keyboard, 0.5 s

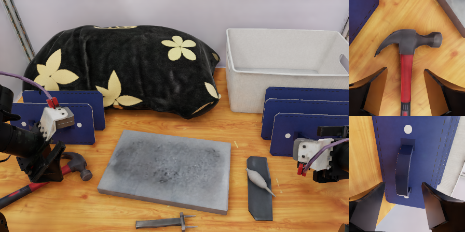R 357 469 415, -22 54 81, 2 -83 55, 66. L -299 512 392, 48 81 35, 62 -3 -79, 66. Camera 549, -1 67 75, 100 2 0

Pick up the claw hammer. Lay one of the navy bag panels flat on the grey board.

R> a1 f8 w5 L> d2 f10 s2 x1
